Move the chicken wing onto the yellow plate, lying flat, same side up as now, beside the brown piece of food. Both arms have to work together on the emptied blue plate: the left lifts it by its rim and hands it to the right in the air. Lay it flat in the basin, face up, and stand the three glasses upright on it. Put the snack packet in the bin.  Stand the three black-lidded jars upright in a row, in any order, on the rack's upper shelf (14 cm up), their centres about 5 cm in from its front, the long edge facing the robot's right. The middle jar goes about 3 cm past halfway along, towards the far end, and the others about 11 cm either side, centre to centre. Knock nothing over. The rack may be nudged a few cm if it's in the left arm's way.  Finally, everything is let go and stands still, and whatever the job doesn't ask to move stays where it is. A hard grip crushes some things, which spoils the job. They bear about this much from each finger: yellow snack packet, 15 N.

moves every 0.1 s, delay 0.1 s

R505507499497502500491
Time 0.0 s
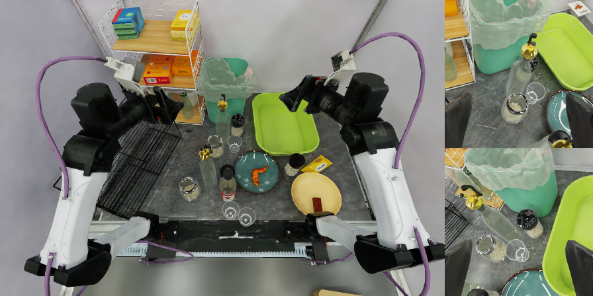C560 R550615361455524586586536535084 L460606353553515583584480450084

R511514498494504500491
R520526496489508501494
R527534495486511501500
R522528494488510501500
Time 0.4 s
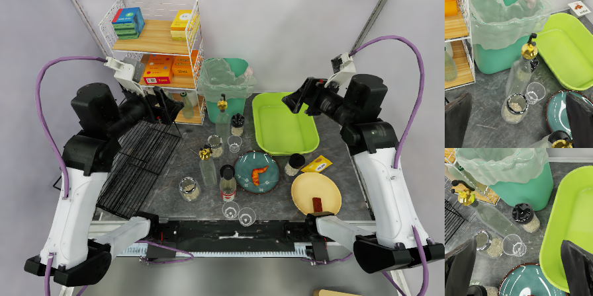C560 R553620362458530586588538530075 L460606353553515583584480450084

R523527492488510502500
R525527491488511503500
R525526491488511503500
R526530491487512503500
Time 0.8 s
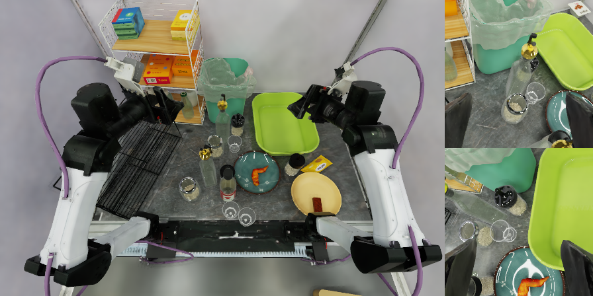C560 R561630360467543584589543513075 L460606353553515583584480450084

R526532491486512503500
R524529492487511502500
R526531491486512502500
R526532492486512502500
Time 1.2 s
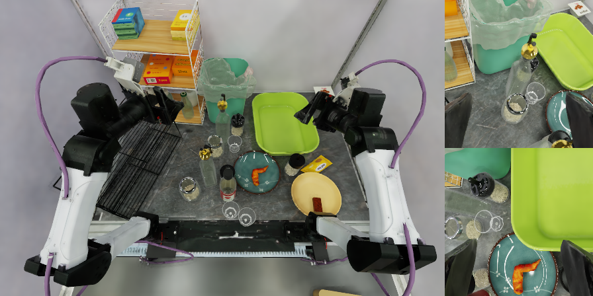C560 R568639358475553581589546498075 L460606353553515583584480450084

R524532493487511502500
R526536493485511502500
R526537493484511502500
R524533494486510502500
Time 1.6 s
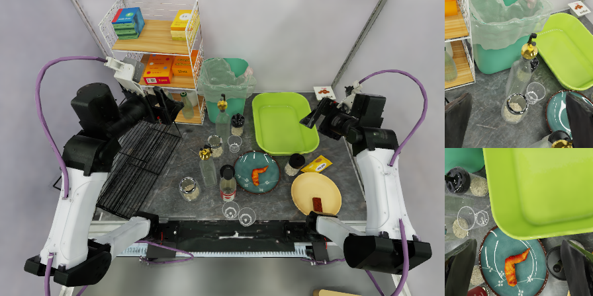C560 R575648357483562576587546482075 L460606353553515583584480450084

R525536493484511502500
R525537492484512502500
R524533493486511502500
R525536492485511502500
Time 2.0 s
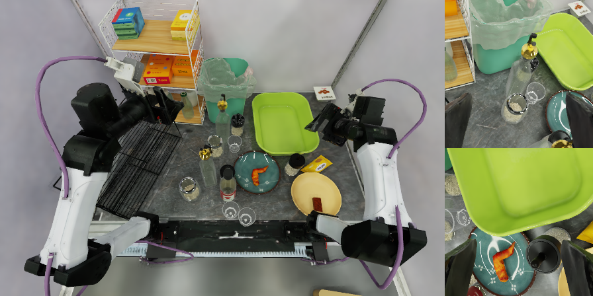C560 R582657356488572569584545468075 L460606353553515583584480450084

R526536491484512503500
R523532492486511502500
R525535491484512502500
R525537490484512502500
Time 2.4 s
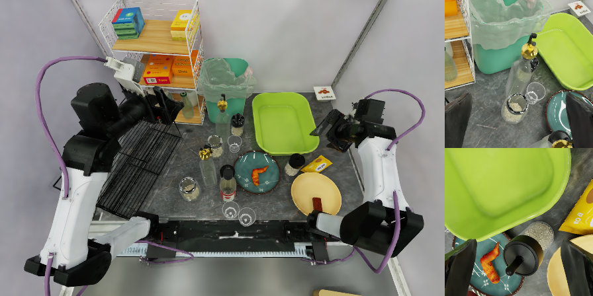C560 R589666355493580559578541453075 L460606353553515583584480450084

R523533491485511502500
R525536490484511502500
R525536489484512502500
R522531490485511501500
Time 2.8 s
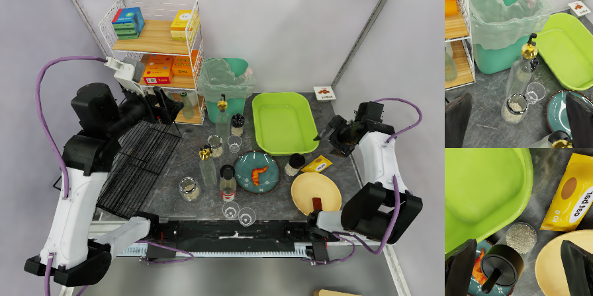C560 R597677353497589546571535438075 L460606353553515583584480450084

R521531490485511501500
R518528491487509501500
R518525491488509501500
R514517492491507501500
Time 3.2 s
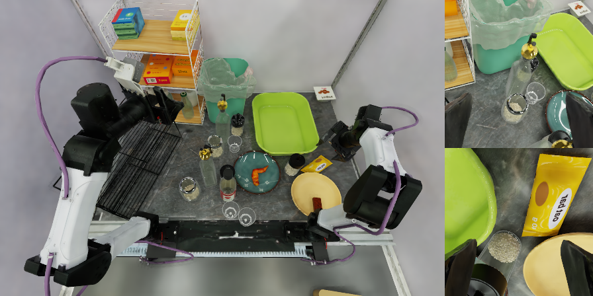C560 R602686352499593536565528429075 L460606353553515583584480450084

R511513494493506501500
R509510496494505500500
R509510496494505500500
R509510497494505500500
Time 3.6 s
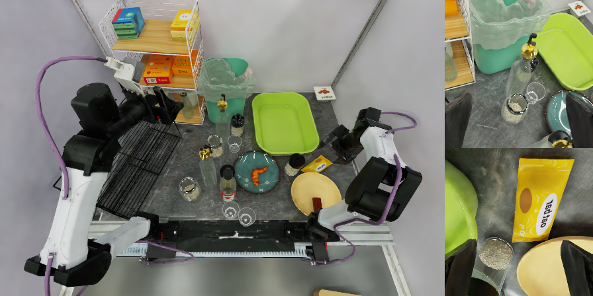C560 R605691351499596529561523424075 L460606353553515583584480450084

R510507497495505500500
R510506498496505500500
R510505499496505500500
R509504500496504500500
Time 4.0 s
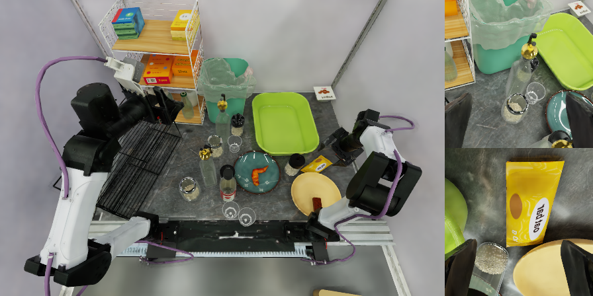C560 R606695350499597525558521421075 L460606353553515583584480450084

R508502501497503499500
R507498502499503499500
R507495502
R506494502
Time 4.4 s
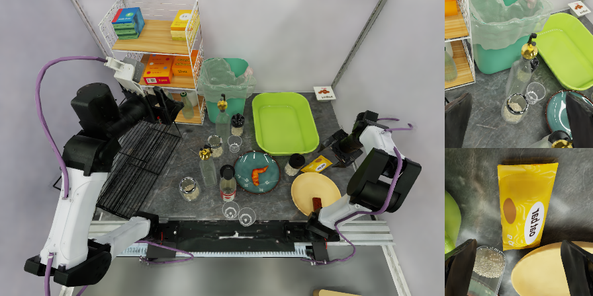C560 R606697350498598522557519420075 L460606353553515583584480450084

R506494502
R506494502
R506494502
R504495501
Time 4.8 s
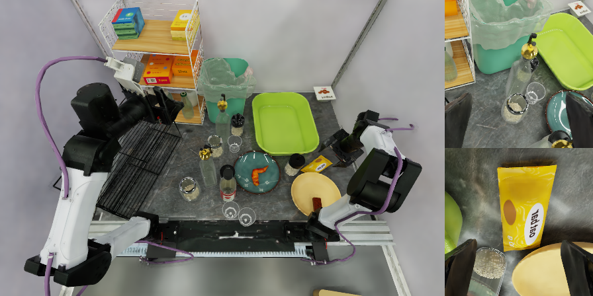C560 R608695351500597523556519419075 L460606353553515583584480450084

R501498499
R499500497
R498501497
R498501498
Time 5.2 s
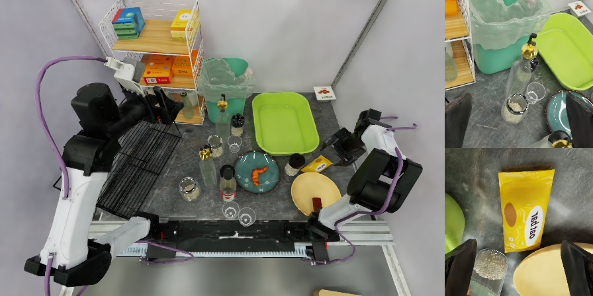C560 R608695351500597523555519419075 L460606353553515583584480450084

hold
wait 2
R499509501
R499517503500501500500
R499525504
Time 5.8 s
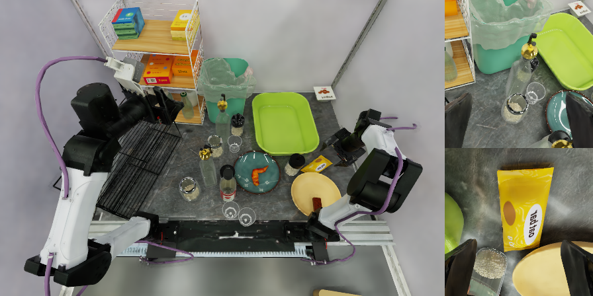C560 R608695351500597523555519419075 L460606353553515583584480450084

R499531504
R499532503
R500523504
R501519505
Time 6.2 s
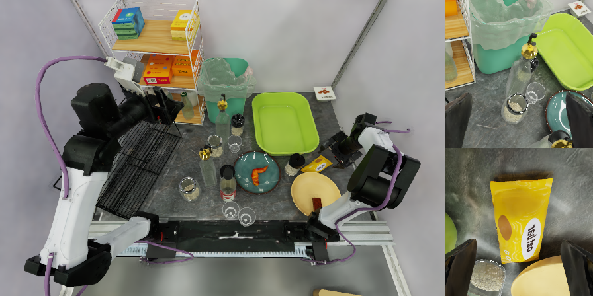C560 R608702351500598521554518418075 L460606353553515583584480450084

R500516505
R499518503
R498519501
R498518501
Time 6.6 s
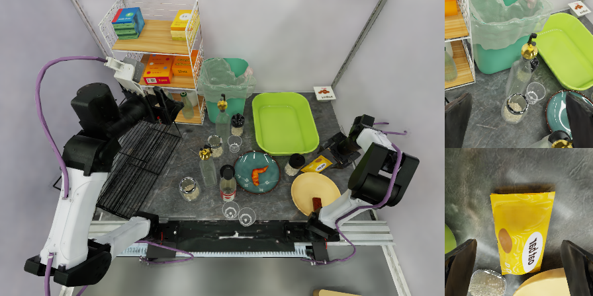C560 R609704352501597523554519418075 L460606353553515583584480450084

R498518501
R498517501
R497514500
R497511500
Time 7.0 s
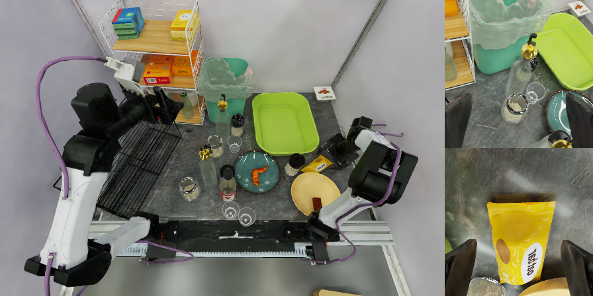C560 R609708352501597523554519418075 L460606353553515583584480450084

R497509500
R497508499
R497509499
R496508498
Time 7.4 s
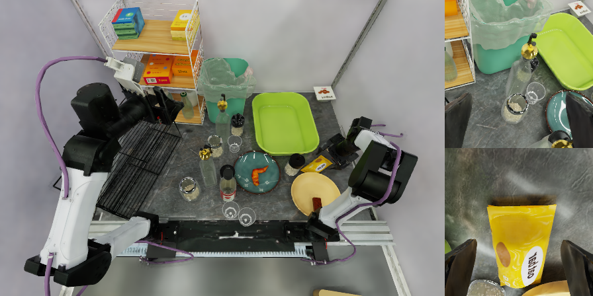C560 R609708353501597523554519418075 L460606353553515583584480450084

R497508498
R497505499
R499502501
hold
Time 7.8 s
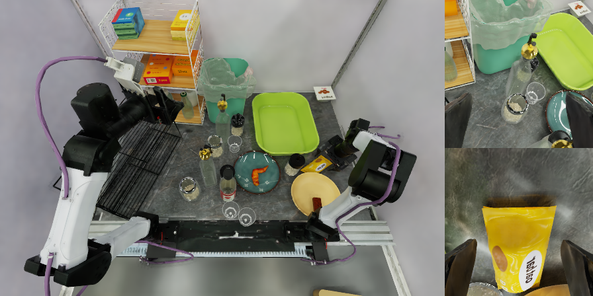C560 R609710352500597522554519418075 L460606353553515583584480450084

hold
hold
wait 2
R500500499499501500495
R500500499499501500495
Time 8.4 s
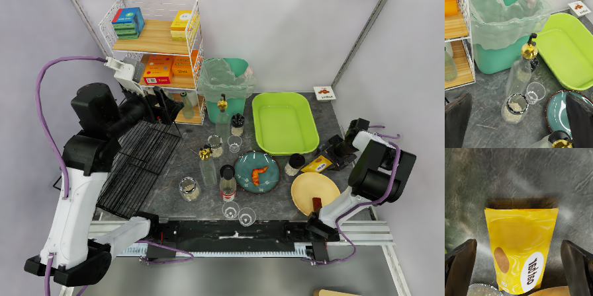C560 R609710353501597523554519418075 L460606353553515583584480450084

R500500499499500500494
R500499500500500500494
R499499500500500500494
R499499499500500500494
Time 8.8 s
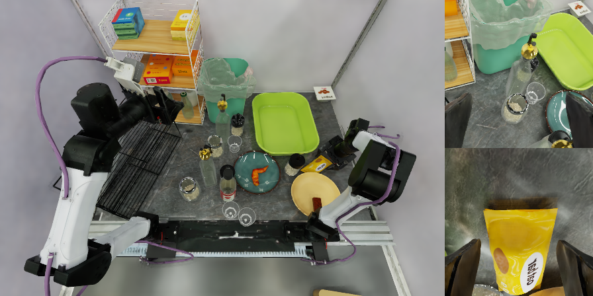C560 R609710352501597522554518418065 L460606353553515583584480450084

R499499499500500500494
R500499499500500500494
R500499499500500501494
R500499499500500501494
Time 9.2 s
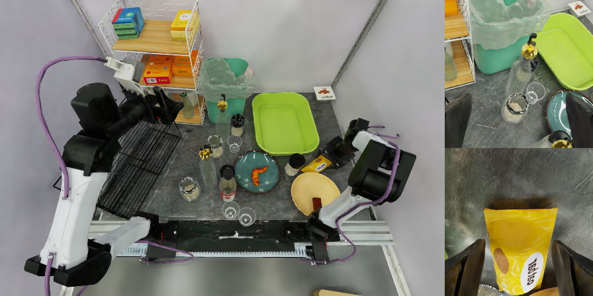C560 R609710353501597522554518418057 L460606353553515583584480450084

R500499499500500500494
R500499500500500500494
R500499500500500500494
R500499500500500500494
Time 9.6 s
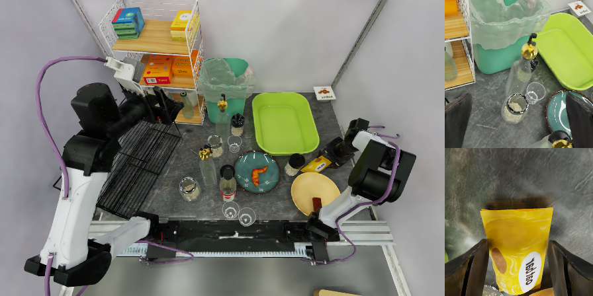C560 R609710352501597522554518418051 L460606353553515583584480450084

R500499500500500500494
R500499500500500500494
R500499500500500500494
R500499500500500500494
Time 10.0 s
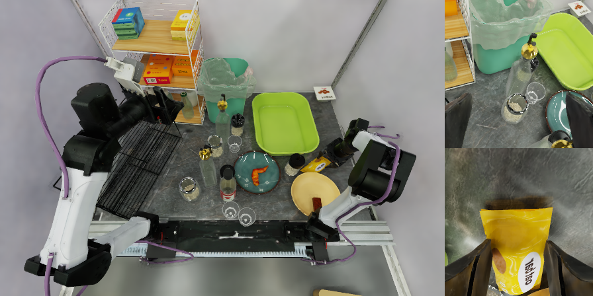C560 R608710352501598522554518418045 L460606353553515583584480450084

R500499500500500500494
R500499501500500500495
R501499501500500500507
R506492506
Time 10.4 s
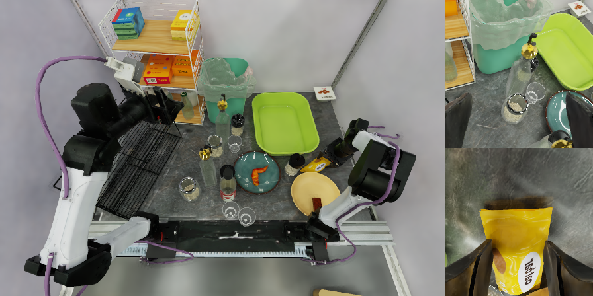C560 R608710352501598522554518418044 L460606353553515583584480450084

R511485510
R517478516
R520475519
R520479515500499500507
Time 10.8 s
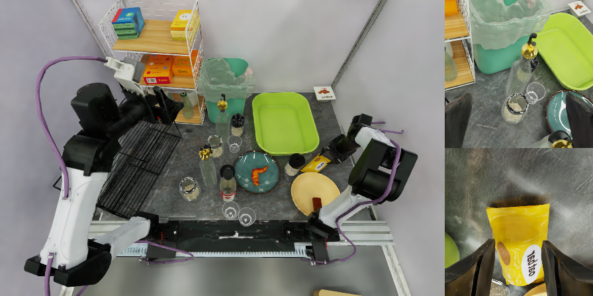C560 R612704357502597523553519417041 L460606353553515583584480450084

R517482511
R500500500500500500500
R500500500500500500507
R498503498
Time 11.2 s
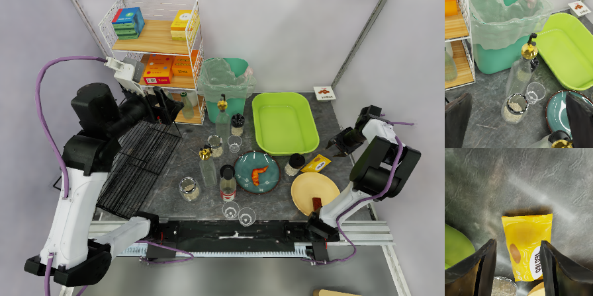C560 R614702358501598522552518417037 L460606353553515583584480450084

R503496503
R503496505502500499507
R503496505
R503496505
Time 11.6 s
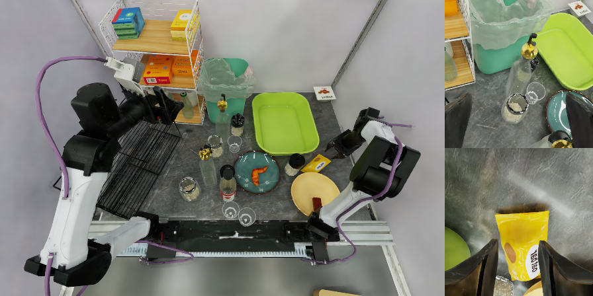C560 R614702358501598522552518417034 L460606353553515583584480450084

R503496505502500499507
R503496505
R502496504
R501498503502500499507
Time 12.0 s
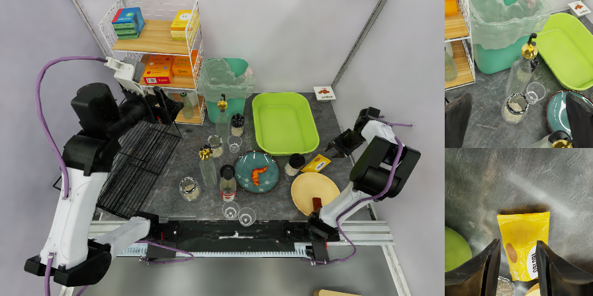C560 R615701358502597522553518417031 L460606353553515583584480450084

R501499501
hold
R501499501501500499507
hold
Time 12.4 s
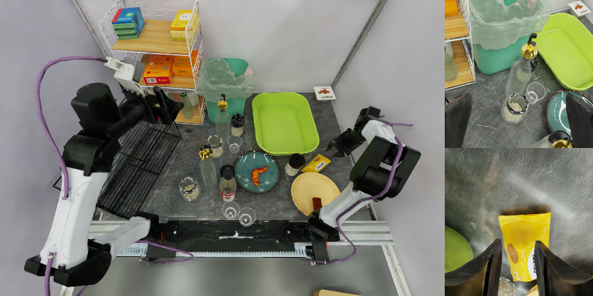C560 R615701359502597523553519417028 L460606353553515583584480450084

hold
R500499500500500500507
R500500499
hold
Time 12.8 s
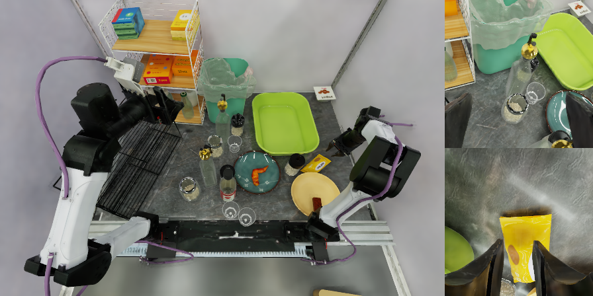C560 R615701359502597524553519417023 L460606353553515583584480450084

R500500499500500500507
hold
hold
R499500499500500500507
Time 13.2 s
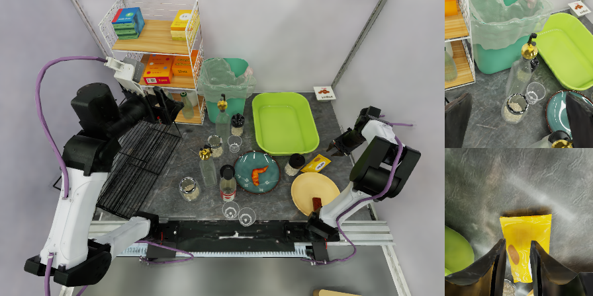C560 R615701359502597524553519417021 L460606353553515583584480450084

hold
hold
R500501499500500500507
R499502499
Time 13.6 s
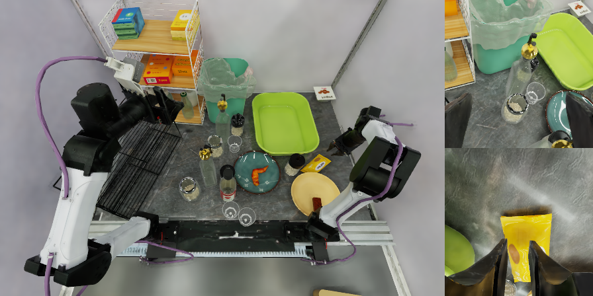C560 R615700359502597524553519417017 L460606353553515583584480450084

R499502499
R499502499499500500507
R500501498
hold
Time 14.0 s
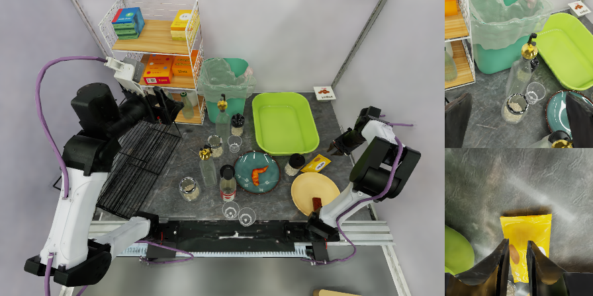C560 R615700359502597524553519417014 L460606353553515583584480450084

R500501499499500500507
hold
hold
R500501499499500500507
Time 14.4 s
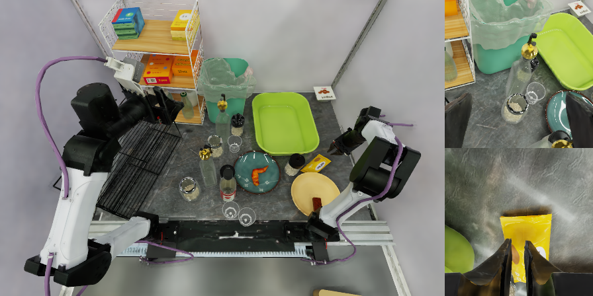C560 R615700359503597524553519417010 L460606353553515583584480450084

hold
hold
R500501499500500501507
hold
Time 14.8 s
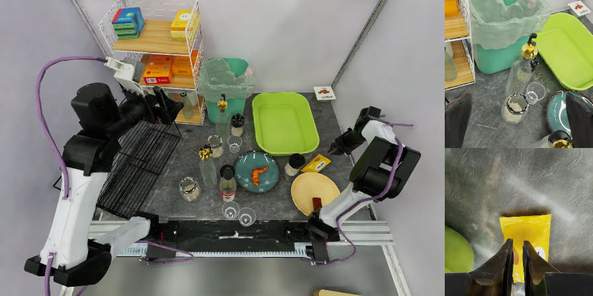C560 R615700359503597524553519417007 L460606353553515583584480450084

hold
R498500500500500501507
hold
hold
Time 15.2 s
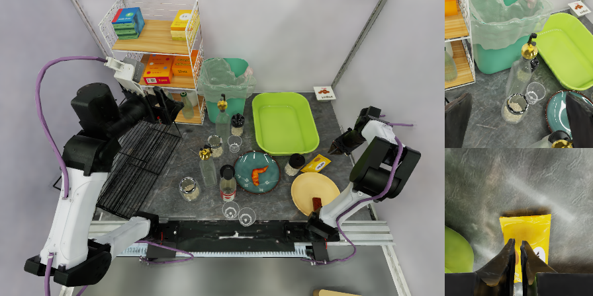C560 R615700359503597524553519417003 L460606353553515583584480450084

R499500499500500501507
hold
hold
R499500500500500500507
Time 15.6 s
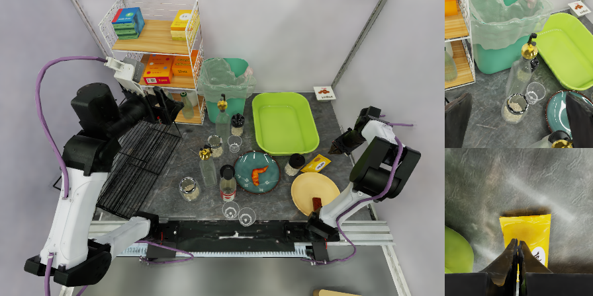C560 R615700359503597524553519417000 L460606353553515583584480450084

hold
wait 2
R500501500500500500540
R500501500500500500540
R500501500500500500540
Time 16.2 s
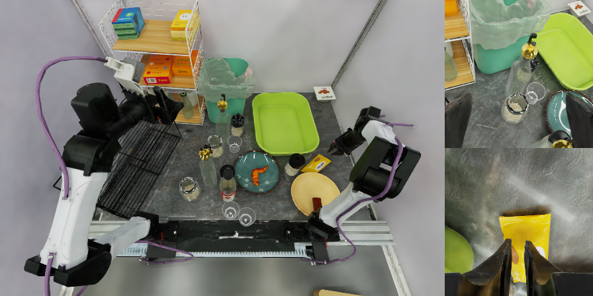C560 R615700359503597524553519417039 L460606353553515583584480450084

R500501500500500500532
R500500500500500500527
R500500500500500500514
hold
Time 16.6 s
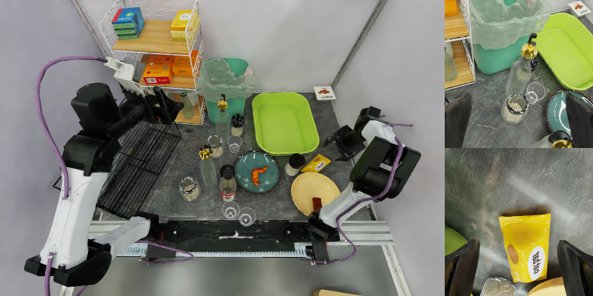C560 R615701359503597524553519417070 L460606353553515583584480450084

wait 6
R498503498495499503500
R495505497490498507500
R493507495485497511500
R492509496481496514500
R489510492479496516500
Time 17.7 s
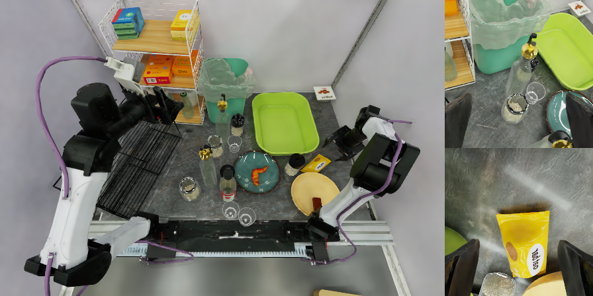C560 R615702359497599516552515416070 L460606353553515583584480450084

R486509488477495517500
R485508486477494517500
R484506484477494517500
R484509484483494513500
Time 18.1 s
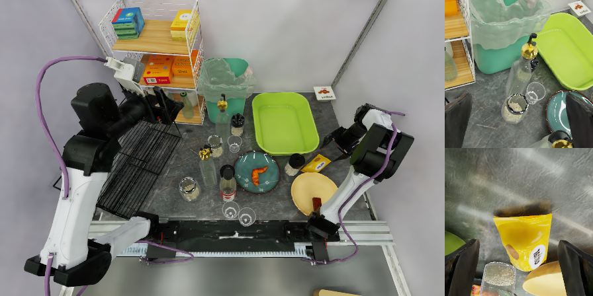C560 R614705359484599498552507415070 L460606353553515583584480450084

R485510485488495510500
R487507487493496506500
R489509490495497505500
R490512490496497504500
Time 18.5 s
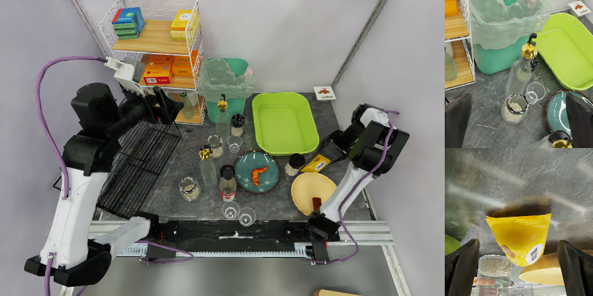C560 R612708357478597489554503416070 L460606353553515583584480450084

R490513492496497504500
R493511495498497503500
R494511498499497502500
R494513498499497502500
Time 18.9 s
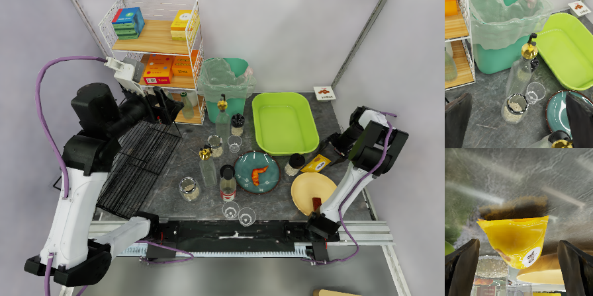C560 R610710355476596487554501416070 L460606353553515583584480450084

R493514497498498503500
R494511498499498503500
R495509498498498503500
R495507498498498502500
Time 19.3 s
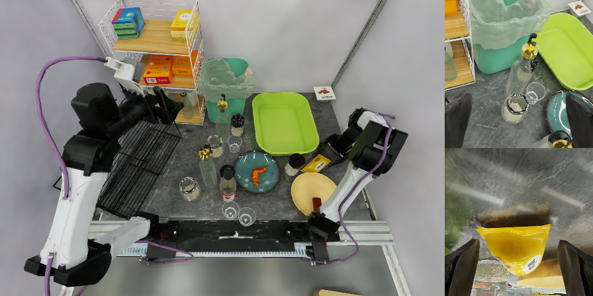C560 R610711355476596487554502416070 L460606353553515583584480450084

R495507497498498502500
R495507497498498502500
R495506497498498502500
R496505497498498502500
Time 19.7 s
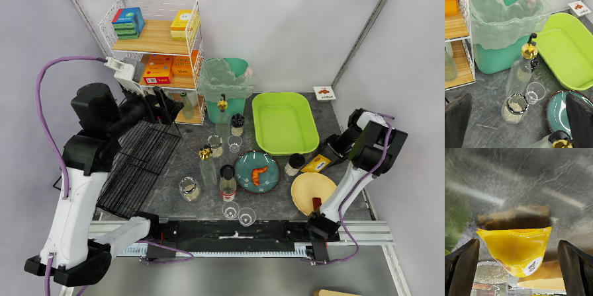C560 R610712355476596487554502416070 L460606353553515583584480450084

R497504498498498502500
R498502498
hold
hold
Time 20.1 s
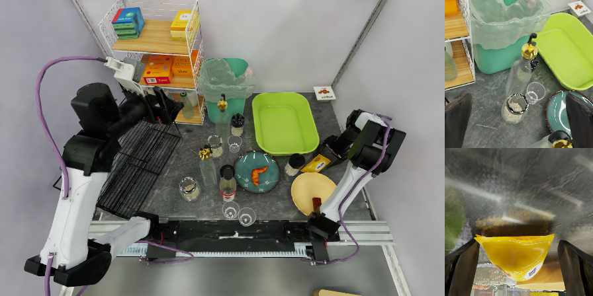C560 R609714355475596485555501417070 L460606353553515583584480450084

hold
R499499500500500500495
R499499500500500500495
R500499500500500500494
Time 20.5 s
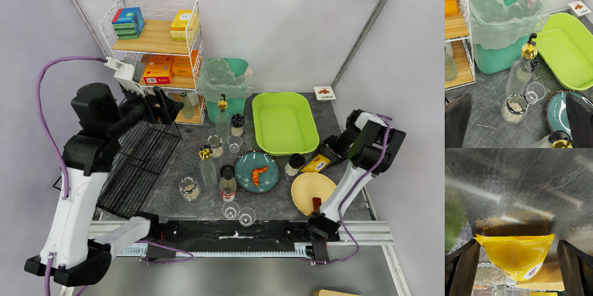C560 R609714355475596485556502417066 L460606353553515583584480450084

R500499499500500500494
R500499499500500500494
R500499499500500500494
R500499499500500500494
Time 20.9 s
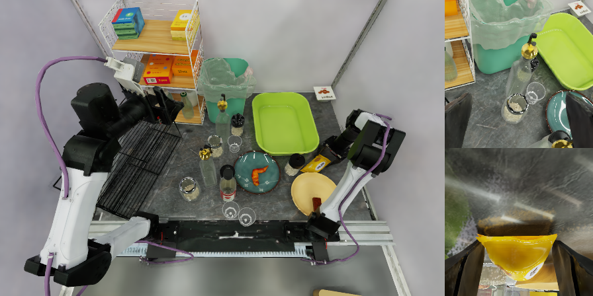C560 R608714355475596485556502417059 L460606353553515583584480450084

R501499499500500500494
R501499499500500500494
R500499499500500500495
R500499499500501500495
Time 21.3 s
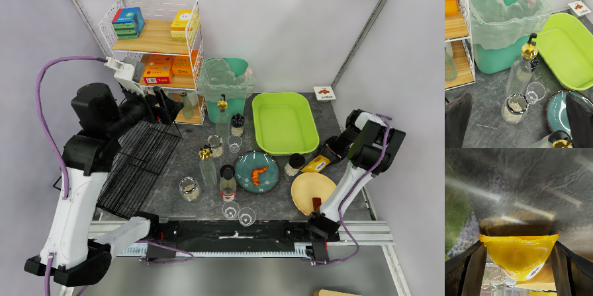C560 R608713355475596485556502417056 L460606353553515583584480450084

R500499499500501500507
hold
hold
hold
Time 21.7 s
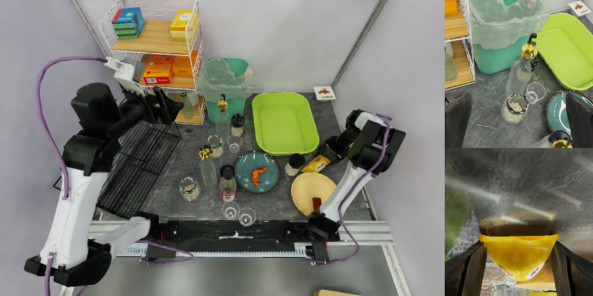C560 R608714355475596485556502417055 L460606353553515583584480450084

R505491504
R510484508
R516475513
R521472517
R520476513
